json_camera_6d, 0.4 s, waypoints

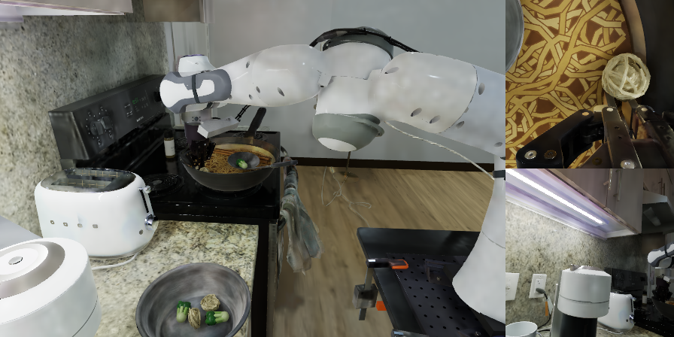R -169 8 986, -2 91 41, -60 32 -73, 14. Camera 491, 0 -91 -41
{"arm": {"position": [-0.169, 0.008, 0.986], "rotation": [0.800, 0.262, -0.540, -0.600, 0.319, -0.733], "gripper": 0.014}}

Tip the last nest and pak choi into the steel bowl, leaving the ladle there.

{"arm": {"position": [-0.170, -0.022, 0.976], "rotation": [0.819, 0.232, -0.525, -0.574, 0.332, -0.748], "gripper": 0.015}}
